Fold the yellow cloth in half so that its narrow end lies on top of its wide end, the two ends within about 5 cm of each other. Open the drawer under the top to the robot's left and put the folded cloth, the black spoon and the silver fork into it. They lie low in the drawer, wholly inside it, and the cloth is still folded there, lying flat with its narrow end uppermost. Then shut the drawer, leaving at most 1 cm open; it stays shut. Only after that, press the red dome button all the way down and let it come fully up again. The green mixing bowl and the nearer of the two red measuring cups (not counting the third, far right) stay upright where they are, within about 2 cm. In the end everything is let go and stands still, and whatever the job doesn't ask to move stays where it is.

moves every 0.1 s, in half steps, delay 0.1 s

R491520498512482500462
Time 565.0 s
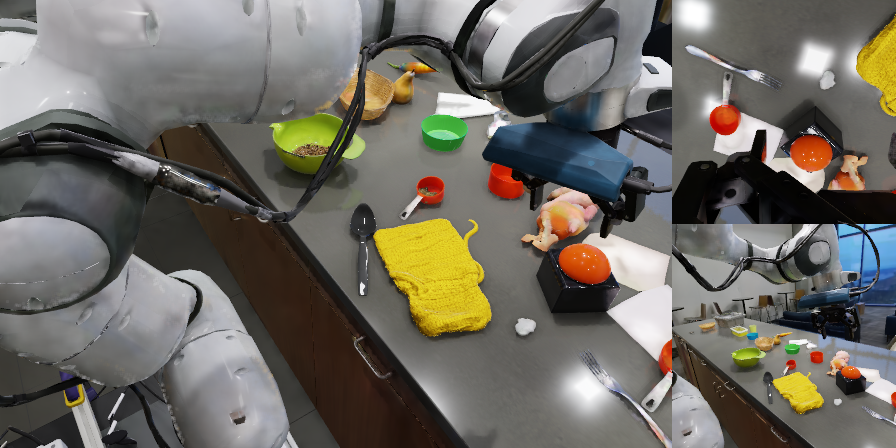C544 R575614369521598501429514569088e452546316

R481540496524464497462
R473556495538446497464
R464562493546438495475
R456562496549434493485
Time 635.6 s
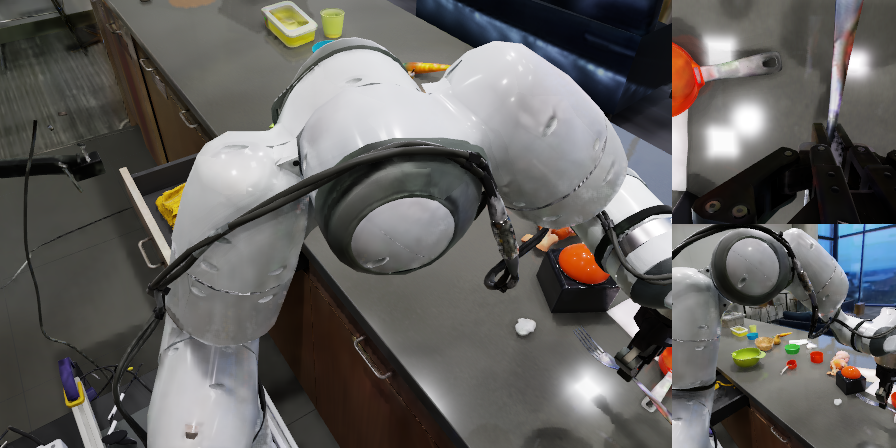C544 R610676352500600498417499445010e506556333

R466492504
R472498505
R477498506
R483496505
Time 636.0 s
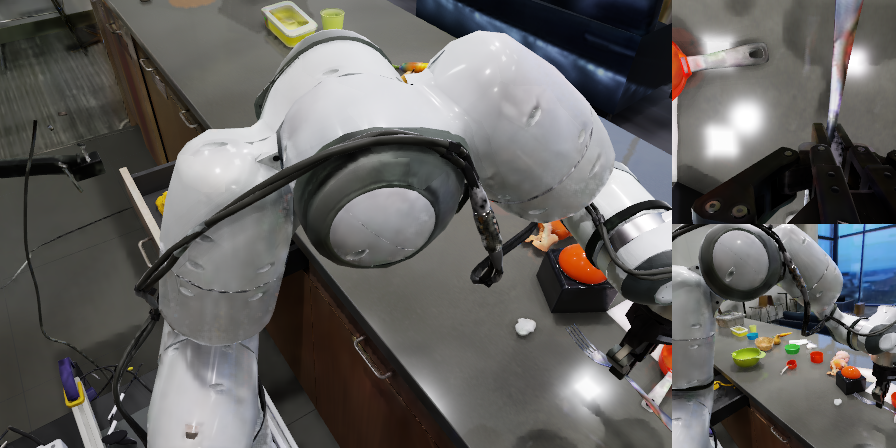C544 R607674352500600498416499445010e503554333

R491494504
R498494500
hold
R506500497
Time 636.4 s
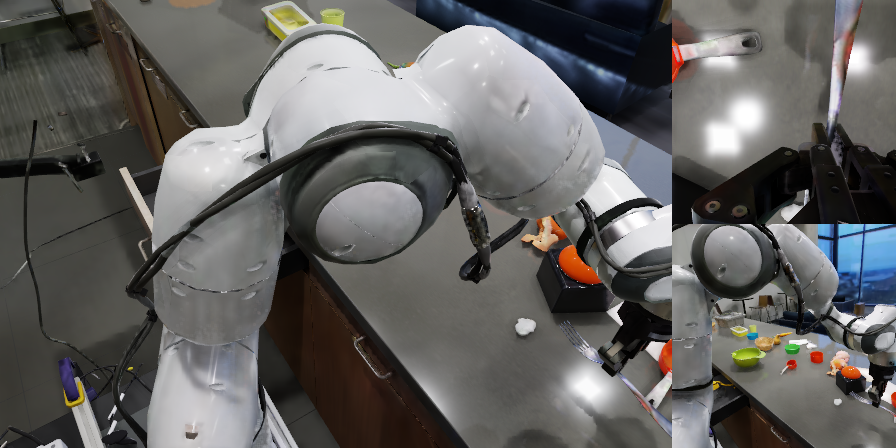C544 R605674353500600499416500446010e500553333

R506502499
R504504499
R504504501
R502504502
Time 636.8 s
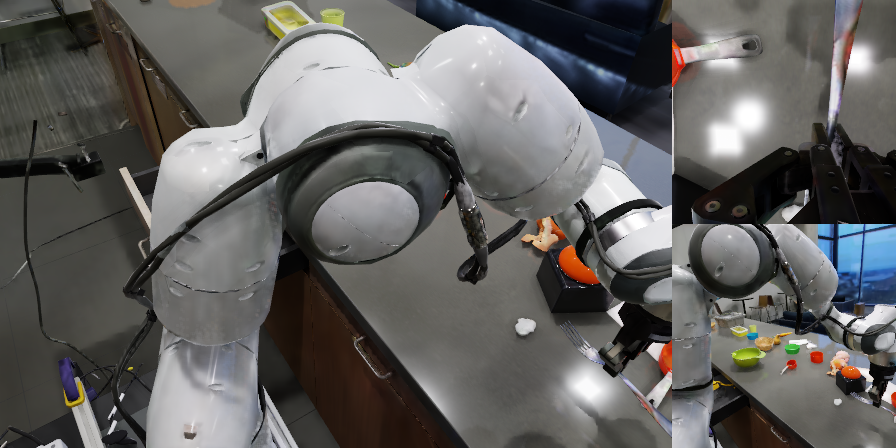C544 R605673352501600500416500446010e500553332

R504504501
R504504501
R504504501
R481504520500502500490
R459504540500508500490
R422502570500516500490
R389498592500524500490
R364490609500528498490
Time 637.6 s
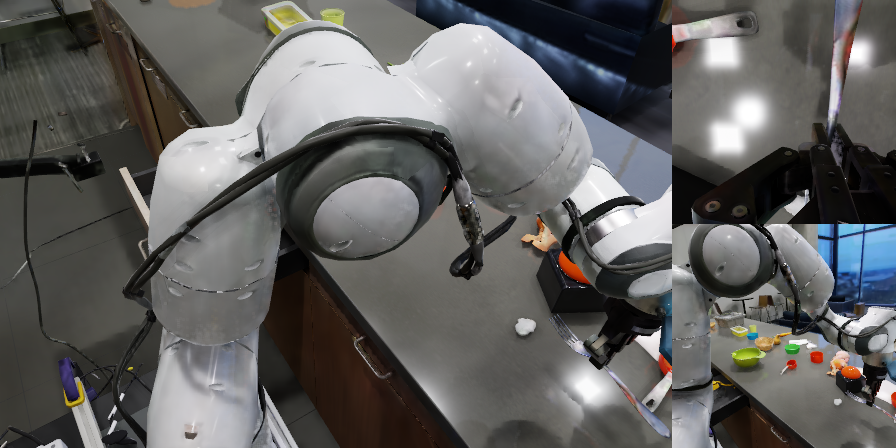C544 R598676360500600500413500450010e497552334

R351486614498530498490
R344484611497532496490
R345484607497532496490
R349486604499532496490
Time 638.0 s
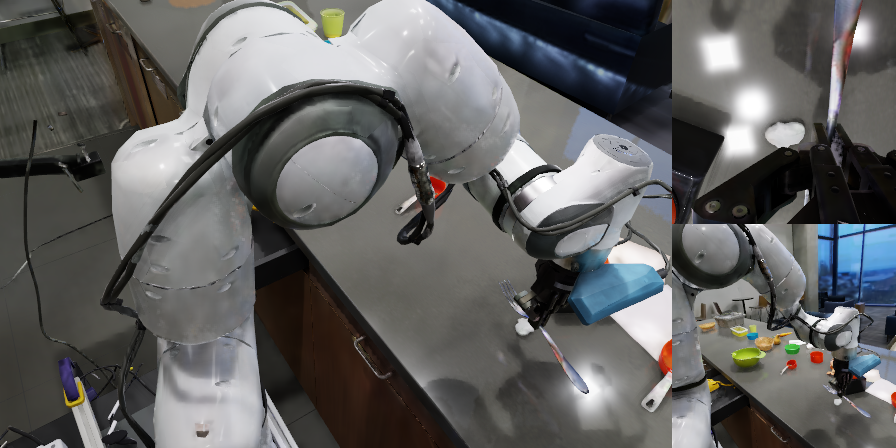C544 R580676378499600500408499461010e488549336

R351486604499534496490
R355488603499534496490
R355488605499534496490
R357488605499534496490
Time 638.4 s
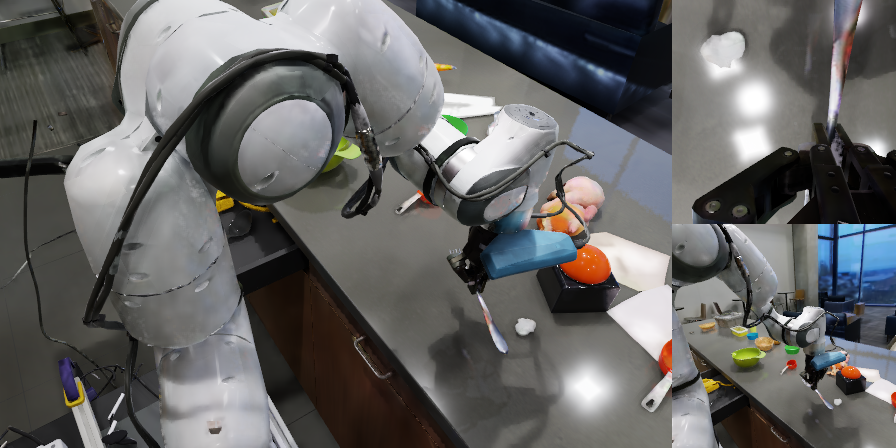C544 R558676395499600500403499475010e477546338

R359488606499534496490
R361488606499532496490
R364490608499532496490
R364490609500532498490
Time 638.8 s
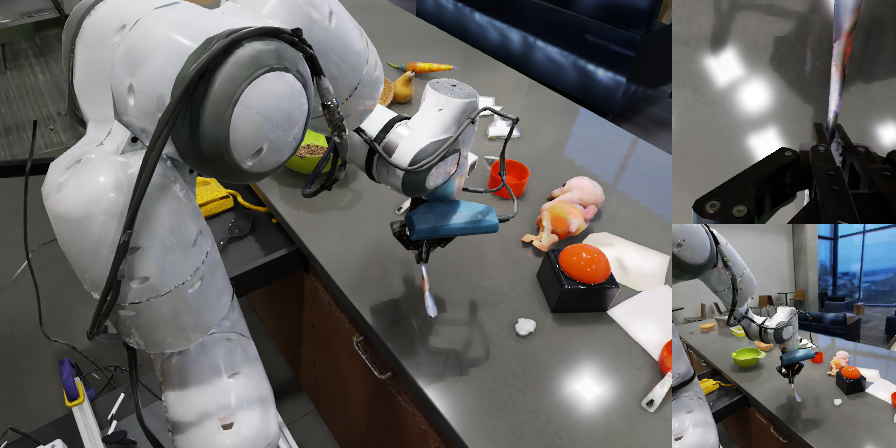C544 R537676413499600499401499490010e470546339

R365492611500534498490
R365492613502534498490
R366492617502532498490
R361494616500530500490
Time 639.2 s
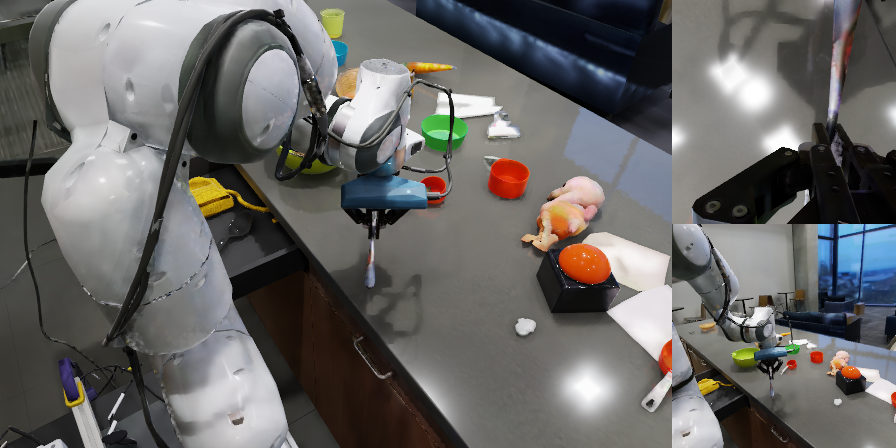C544 R515676428501600499400501506010e467546341

R359498615500530500490
R355504605498530500490
R350508598498530500490
R343512583498526500490
